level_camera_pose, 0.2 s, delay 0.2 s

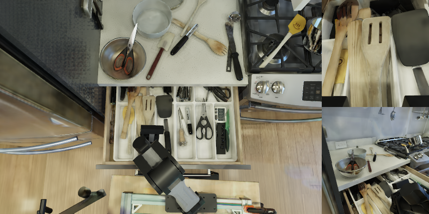R -56 1117 126, -11 66 75, 99 16 0, 17. Camera 1022, 1 97 23, 100 -1 0
R486779281489566575599516500017

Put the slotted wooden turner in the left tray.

R484779284489561579598520499000
